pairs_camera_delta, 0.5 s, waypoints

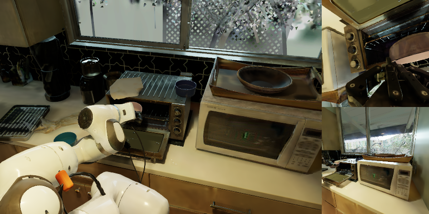R -101 32 1055, 42 -1 91, -78 -51 35, 4. Camera 862, 0 -83 -56

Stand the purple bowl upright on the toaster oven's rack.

position x=+4 y=+17 z=+42 rotation rx=+2.4 ry=+3.8 rz=+0.2 grip=-4
